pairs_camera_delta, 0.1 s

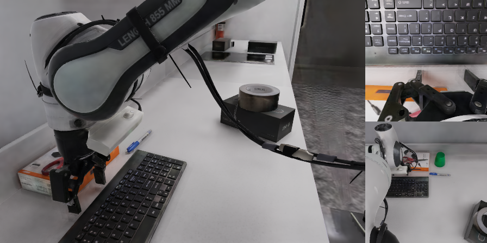R -190 153 548, 1 91 41, -27 40 -88, 82. Camera 380, 0 -91 -42

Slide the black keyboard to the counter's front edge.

position x=+13 y=+8 z=+1 rotation rx=+0.2 ry=+0.0 rz=+0.3 grip=-1
